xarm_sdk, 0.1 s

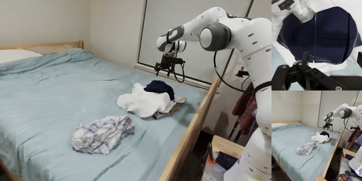R 591 -500 239, 10 -9 -99, 69 72 1, 88. Camera 196 563 608, 45 -79 -42, -83 -54 12
arm.set_servo_cartesian([591.1, -500.3, 238.9, 179.6, 7.7, 136.2])
arm.set_gripper_position(847)

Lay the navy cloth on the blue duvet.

arm.set_servo_cartesian([604.1, -497.6, 191.9, 179.5, 9.2, 136.7])
